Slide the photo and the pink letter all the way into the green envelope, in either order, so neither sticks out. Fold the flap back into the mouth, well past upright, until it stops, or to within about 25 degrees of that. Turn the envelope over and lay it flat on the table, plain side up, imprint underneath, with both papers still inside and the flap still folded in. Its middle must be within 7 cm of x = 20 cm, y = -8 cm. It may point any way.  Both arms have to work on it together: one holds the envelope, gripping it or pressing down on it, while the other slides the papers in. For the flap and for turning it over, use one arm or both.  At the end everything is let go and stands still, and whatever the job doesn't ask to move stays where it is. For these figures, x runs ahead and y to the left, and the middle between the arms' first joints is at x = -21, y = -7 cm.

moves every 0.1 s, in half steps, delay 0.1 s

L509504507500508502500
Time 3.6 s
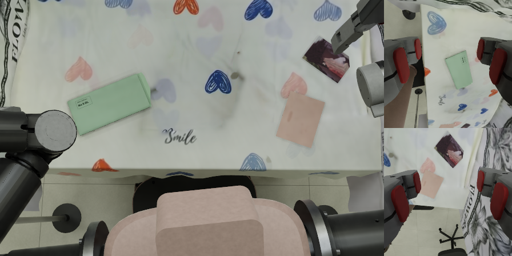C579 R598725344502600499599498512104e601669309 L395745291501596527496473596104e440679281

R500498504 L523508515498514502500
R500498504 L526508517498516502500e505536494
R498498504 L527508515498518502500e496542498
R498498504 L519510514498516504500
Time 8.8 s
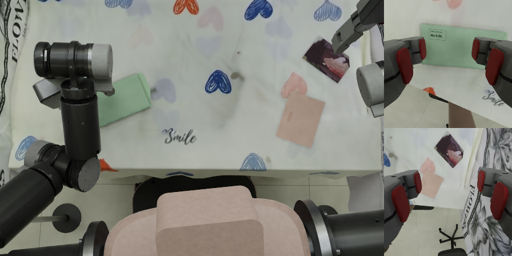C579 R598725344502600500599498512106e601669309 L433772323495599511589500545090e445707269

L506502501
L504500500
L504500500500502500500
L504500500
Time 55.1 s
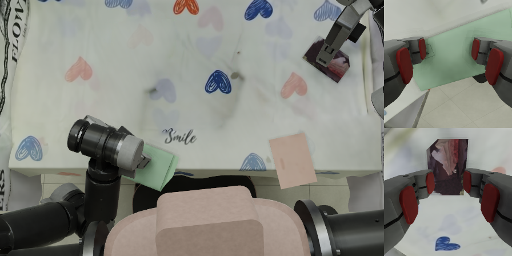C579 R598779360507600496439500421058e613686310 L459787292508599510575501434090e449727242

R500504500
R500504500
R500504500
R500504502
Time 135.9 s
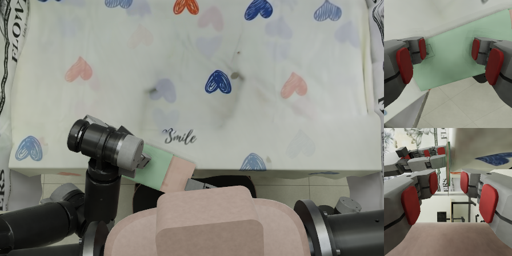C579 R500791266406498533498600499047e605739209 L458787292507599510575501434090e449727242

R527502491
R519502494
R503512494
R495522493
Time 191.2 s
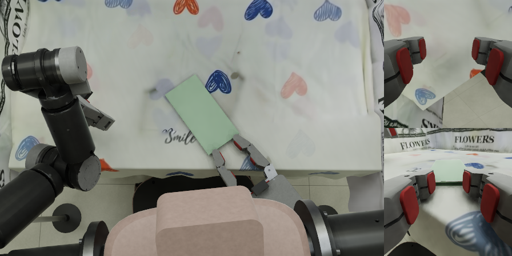C579 R524787294443516580582501558054e604722186 L436768314507599509575501434090e445708269

R490500515
R491500513500498500500e511512509
R492498513e513512509
R493498511
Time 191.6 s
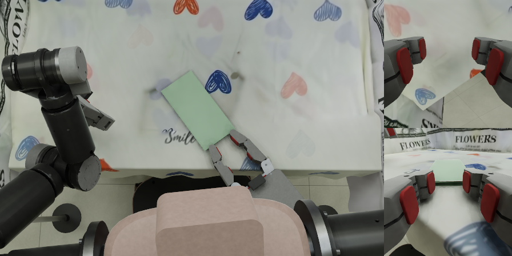C579 R522787297442517580581501559057e605723188 L436768314507599509575501434090e445708269

R493500507
R495500508
R495500508
R495500508500498500500
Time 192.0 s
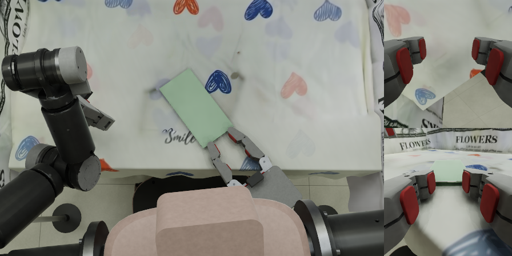C579 R520787299442516580581501559054e606725189 L436768314507599509575501434090e445708269

R495500508e511508507
R495500506
R495500506
R497498506
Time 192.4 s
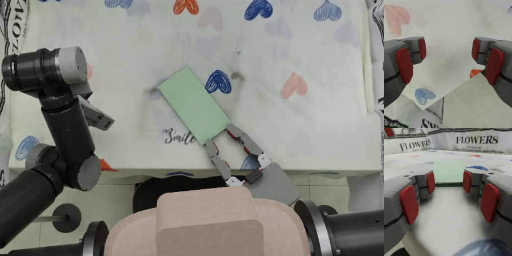C579 R520787301441516579581501559056e606726190 L436768314507599509575501434090e445708269

R498498504
R498500504
R498500504
R498500504
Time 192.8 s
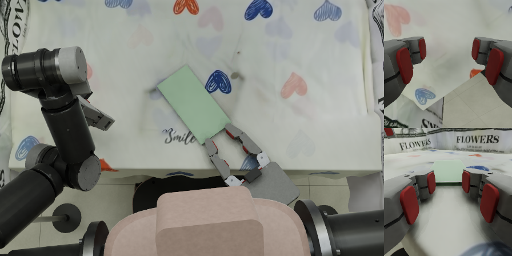C579 R519787301441516579580501559054e606726190 L436768314507599509575501434090e445708269

R498500504
R496500504
R498500504e511508507
R498500504e513508508
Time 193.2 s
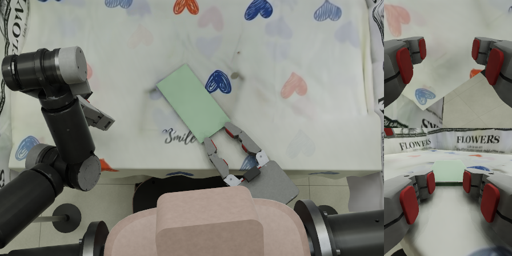C579 R519787303442516580581501559055e606727191 L436768314507599509575501434090e445708269

R496500504
R498500504
R498500504500498500500
hold
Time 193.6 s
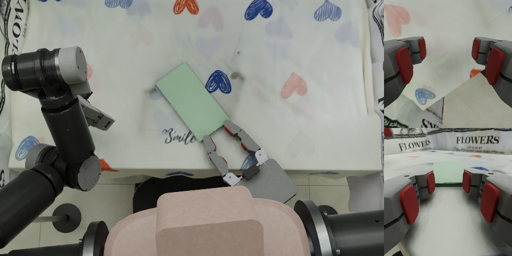C579 R518788303441517579580501560055e608728192 L436768314507599509575501434090e445708269

hold
hold
hold
R507496493
R512494485
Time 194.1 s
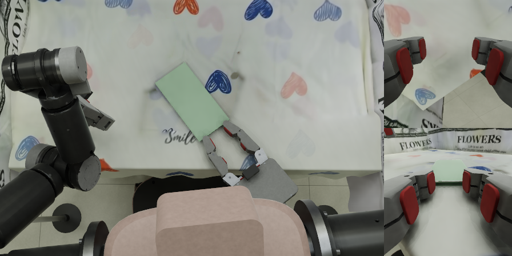C579 R518787303441516579580501560055e609728192 L436768314507599509575501434090e445708269

R512494483
R512496485
R507498491
R519480474
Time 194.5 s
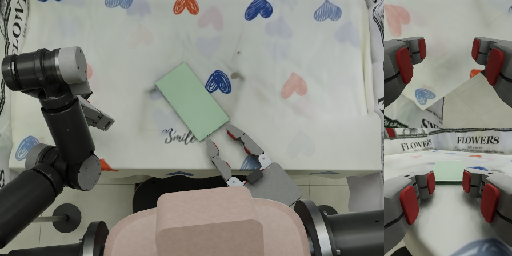C579 R520786300441517579580501560055e611725189 L436768314507599509575501434090e445708269

R533462455
R519478470
R503496492
hold
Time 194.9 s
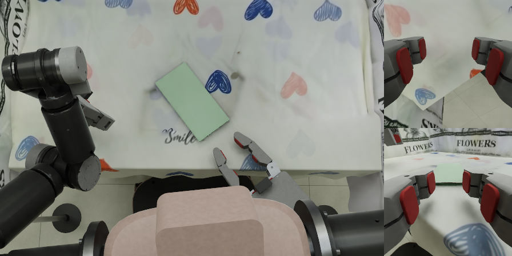C579 R524781294440516579580501560055e614720185 L436768314507599509575501434090e445708269

hold
hold
hold
hold
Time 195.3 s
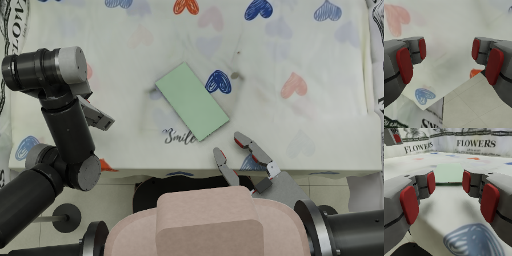C579 R524781294440516579580501560055e614720185 L436768314507599509575501434090e445708269

hold
hold
hold
hold
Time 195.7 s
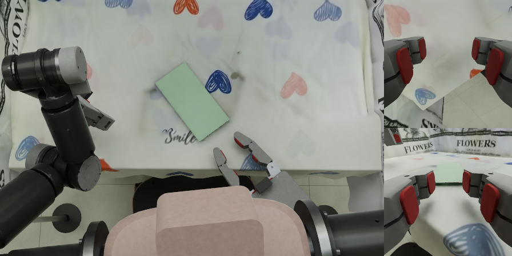C579 R524781294440516579580501560055e614720185 L436768314507599509575501434090e445708269

hold
hold
hold
hold
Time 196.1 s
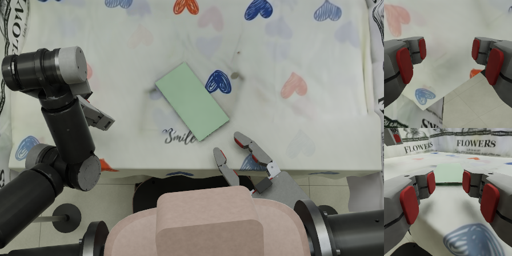C579 R524781294440516579580501560055e614720185 L436768314507599509575501434090e445708269

done
